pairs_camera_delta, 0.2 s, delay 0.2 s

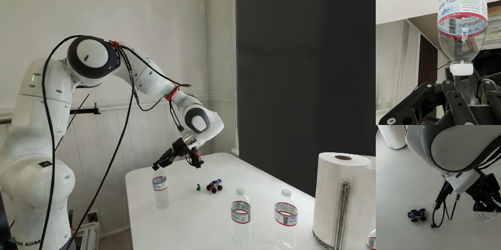R -138 179 800, -79 60 12, 2 21 -98, 27. Camera 521, -6 -98 -19

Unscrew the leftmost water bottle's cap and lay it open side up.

position x=+1 y=-28 z=-11 rotation rx=-1.6 ry=-2.1 rz=-1.7 grip=-27
